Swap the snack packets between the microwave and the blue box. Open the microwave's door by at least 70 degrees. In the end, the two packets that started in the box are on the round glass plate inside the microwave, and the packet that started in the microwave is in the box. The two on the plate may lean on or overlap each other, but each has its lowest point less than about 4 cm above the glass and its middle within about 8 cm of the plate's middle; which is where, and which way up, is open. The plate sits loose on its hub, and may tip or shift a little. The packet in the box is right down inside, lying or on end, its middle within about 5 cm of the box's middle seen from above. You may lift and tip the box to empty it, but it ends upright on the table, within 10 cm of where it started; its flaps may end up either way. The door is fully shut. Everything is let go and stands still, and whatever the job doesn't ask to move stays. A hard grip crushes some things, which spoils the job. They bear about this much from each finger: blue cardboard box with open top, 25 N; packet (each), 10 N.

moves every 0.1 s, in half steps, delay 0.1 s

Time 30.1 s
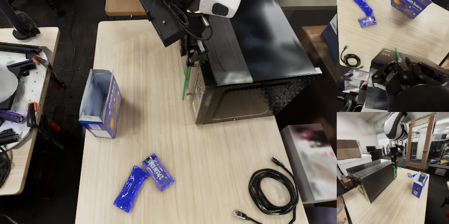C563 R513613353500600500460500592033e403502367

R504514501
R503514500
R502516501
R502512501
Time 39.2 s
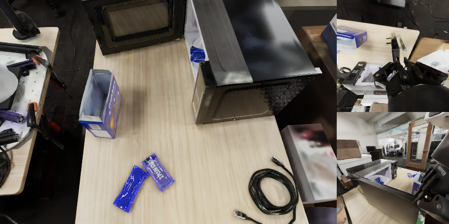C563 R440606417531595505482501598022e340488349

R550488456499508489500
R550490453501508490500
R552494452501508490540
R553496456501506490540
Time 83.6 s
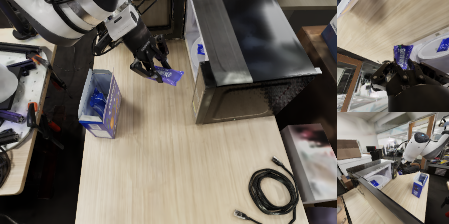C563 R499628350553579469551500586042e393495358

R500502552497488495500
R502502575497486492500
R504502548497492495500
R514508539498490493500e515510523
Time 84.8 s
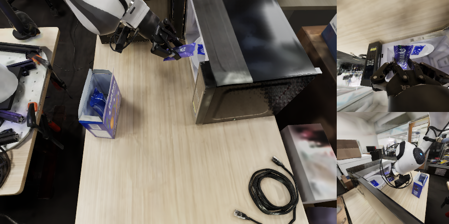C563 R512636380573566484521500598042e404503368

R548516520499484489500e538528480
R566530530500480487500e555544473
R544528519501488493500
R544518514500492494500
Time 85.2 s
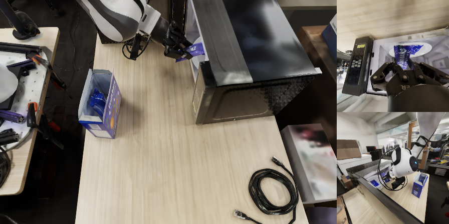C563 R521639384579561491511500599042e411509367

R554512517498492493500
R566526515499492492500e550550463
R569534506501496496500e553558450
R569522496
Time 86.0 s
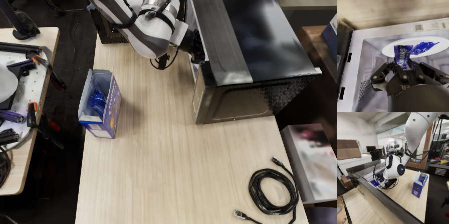C563 R543648387583555497504501600042e426526360

R525514495
R516514500
R511514509
R509518502
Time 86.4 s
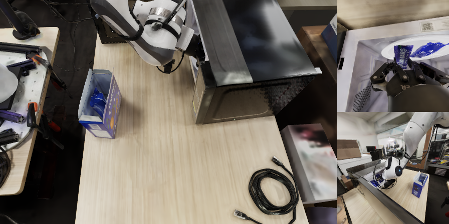C563 R548653386583555497504500600042e429532356

R508518497e510520482
R508514499e508520481
R510514498
R508512499
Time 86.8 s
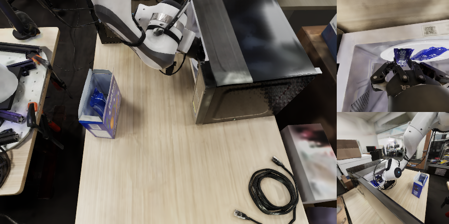C563 R549656386583555496504500600042e431535354

R505506504500500500515
R502502501500500500515
R502500501500500500511
hold
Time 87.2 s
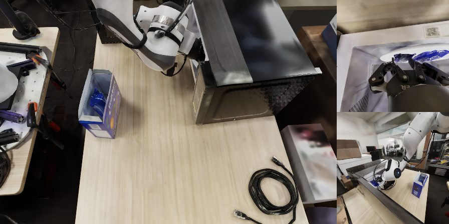C563 R550657386583555496504500600055e431537354

hold
hold
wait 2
R476478500
R452454501
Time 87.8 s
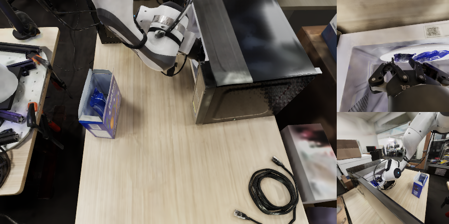C563 R550657386583555496504500600056e431537354

R425436502500502503500
R416436502500504506500
R411446506501506511500
R408448506501506511500e440422499
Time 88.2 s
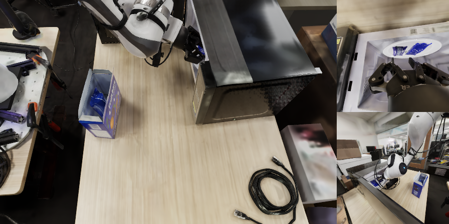C563 R538647387582557496505500600056e424523354

R408442506500504513460e433424501
R407444502500504516460
R415434504500504521460
R423424508502504525460
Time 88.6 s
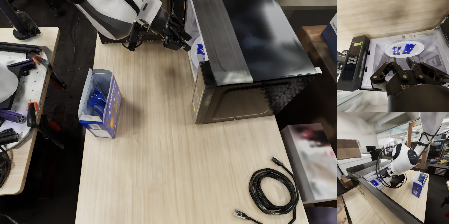C563 R517634390574567494508500600037e409506356

R439428506501504527468
R463454500502502520478
R472468502500502518488
R475468502501500517500
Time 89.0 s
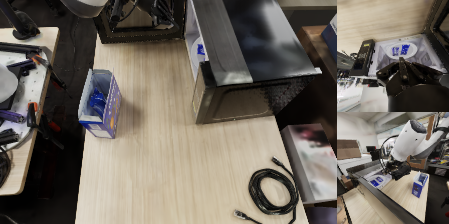C563 R507621391563578495509500600001e395496358

R472454505500500518500
R467452501500500518500
R472460502500502518500
R469458502502502520500
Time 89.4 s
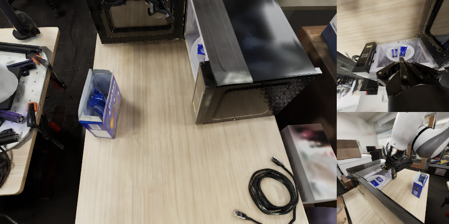C563 R502612393553585495509500600000e386492360

R477474502501500514500
R486494498500500506500
R497506495
R500506494
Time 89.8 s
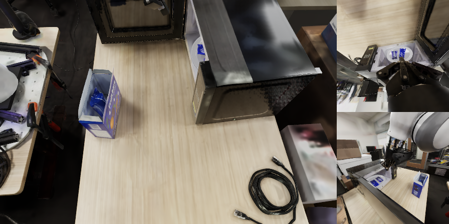C563 R499607393546588496509500600000e379490362

hold
hold
hold
R488496524496486507500
R475492547491472516500
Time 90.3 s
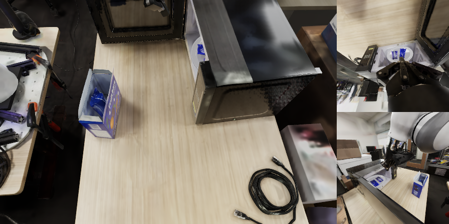C563 R499608393546588496507501600000e379490362

R467488564492468522500
R469488561492468519500
R473492553493468518500
R473494553492468519500
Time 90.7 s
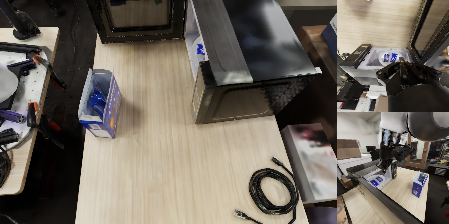C563 R493606405535594500483507598000e377489365

R473492559492468519500
R474492562492468519500
R473494559492468519500
R473492556492468519500
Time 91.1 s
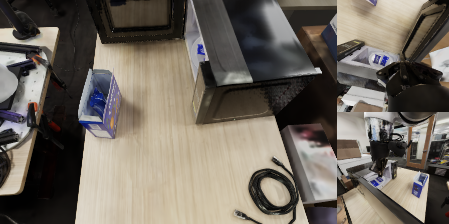C563 R487605417523597500459510590000e379490366

R475492557492468519500
R475494557492468519500
R482496558492468519500
R489498556492468519500
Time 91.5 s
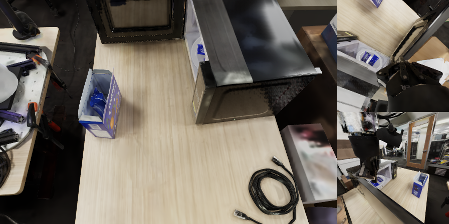C563 R481603429510599497437508577000e384492368

R494504556492468519500
R497506556492468519500
R497522553490470518500
R497536550490470518500e564548533
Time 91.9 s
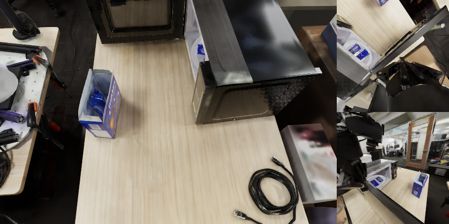C563 R479605441498600492419503559000e396498370

R499556523495482509500e542534525
R505564497
R504550480
R500524463
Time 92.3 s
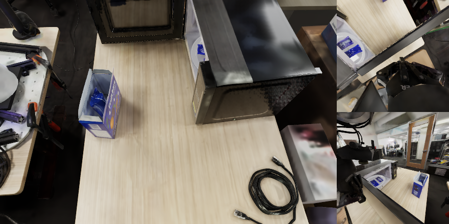C563 R479616444493599488414500550000e404504374

R497500445
R494494424
R490500423503500500500
R491502437
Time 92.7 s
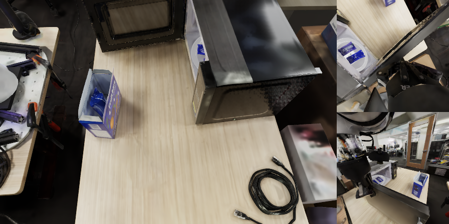C563 R478618432494599488414501550000e400501370

R498500443507500498500
R502498439507498498500
R506498429507498498500
R499500457
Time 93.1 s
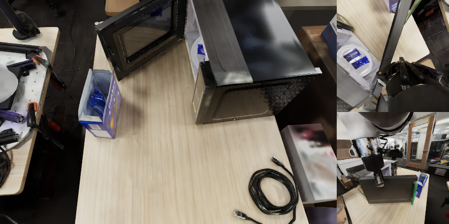C563 R479618418495599491414500550000e394496366

R507500464504500498500
R516500453
R527498428505500497500
R514500459
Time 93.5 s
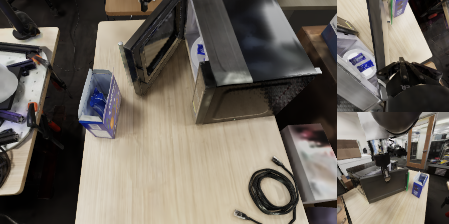C563 R482617407496600493414500551000e391494363

R516500472504500498500
R530498462504500498500
R548500438505500497500
R528504464
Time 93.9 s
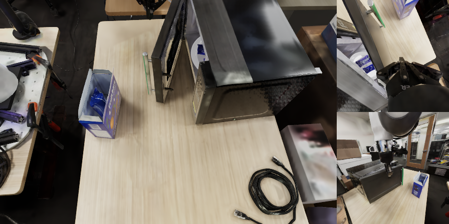C563 R487617398498600496414501551000e391494361

R527504481
R542498475504498498500
R548498462
R549504468e531516495
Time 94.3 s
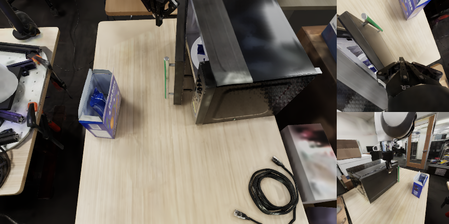C563 R495617391500600498414501551000e395496358

R543500487e528516501
R536496491503500500500
R533502486
R529504488
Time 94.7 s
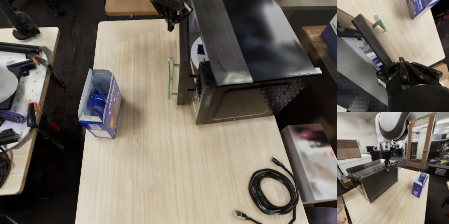C563 R503617387500600499414500551000e400499357

R529500496
R521500497
R529500496
R535500496
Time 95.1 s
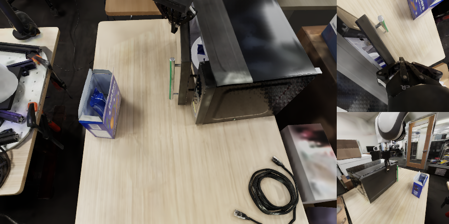C563 R505618386498600499414498551000e403501356

R541500495
R544500495502498494500
R546502495502498491500
R542500494501500493500
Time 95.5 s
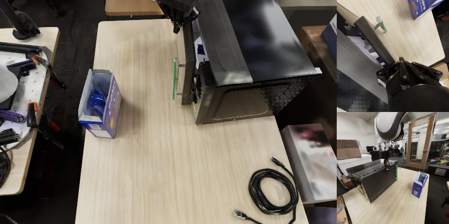C563 R508618385497600500414498550000e404502356

R524500494
R499500502
R500500500
R500500500
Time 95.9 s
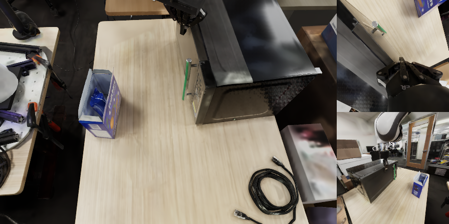C563 R512618384500600500414500550000e406504355

hold
hold
hold
R476494485501498498540
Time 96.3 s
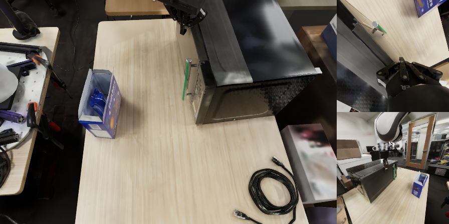C563 R512618384500600500414500550000e406504355

R451488468503498500540
R436482458504498498536
R451492450507494495527
R467508446510492495517
